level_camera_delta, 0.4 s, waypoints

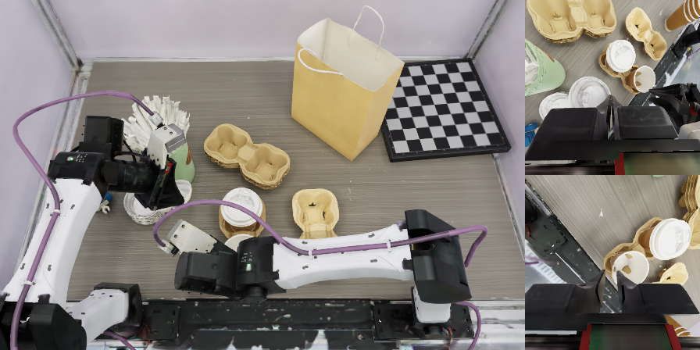R -82 830 257, -37 80 47, 55 -21 81, 23. L -172 770 384, 68 68 28, 62 -32 -71, 2. Camera 951, -1 87 49, 100 1 0

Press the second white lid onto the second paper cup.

R502484500500500499501 L499500498497497501499
